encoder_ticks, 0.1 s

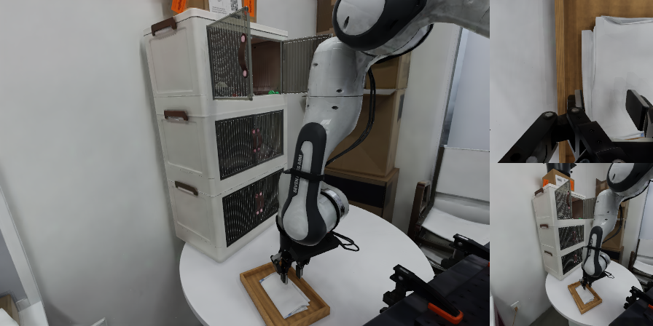R joints 13 57 0 -121 -2 179 19, 481 128 56, 2 0 -100, 6 100 0, 46. Camera 18 498 600, 85 -43 -29, -47 -88 -6
2198,2697,2052,668,2026,4087,2265,46

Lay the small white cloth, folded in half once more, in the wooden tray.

2207,2517,2056,558,2031,4002,2275,75
